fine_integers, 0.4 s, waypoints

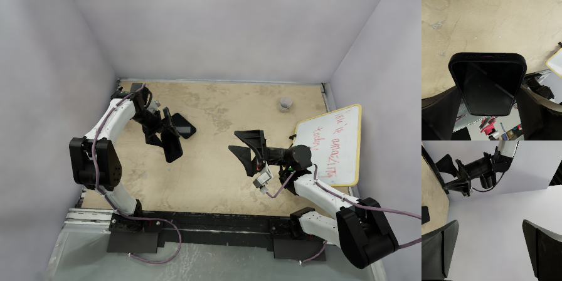R 219 -53 284, 0 99 13, 2 -13 99, 88. L 300 196 152, 7 -48 -87, 36 -80 47, 75. Camera -126 7 910, 49 3 -87, 4 -100 -1
21860,-5322,28419,-181,-20660,-23510,8760,30050,19608,15173,25850,5077,-378,7512

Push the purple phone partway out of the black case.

22067,-4305,28112,-180,-20668,-23531,8760,29808,12721,22496,23051,2194,-201,3412
